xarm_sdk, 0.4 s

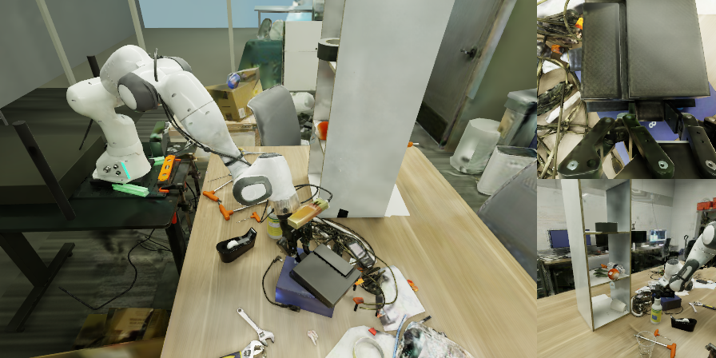R 681 -395 121, 32 -32 -89, -73 -68 -2, 35. Camera 579 -1000 872, -1 80 -59, 100 1 0
arm.set_servo_cartesian([680.5, -395.1, 121.5, -178.9, -27.0, -47.4])
arm.set_gripper_position(369)

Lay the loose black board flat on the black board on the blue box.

arm.set_servo_cartesian([682.3, -395.4, 121.0, -179.1, -26.9, -47.3])
arm.set_gripper_position(615)
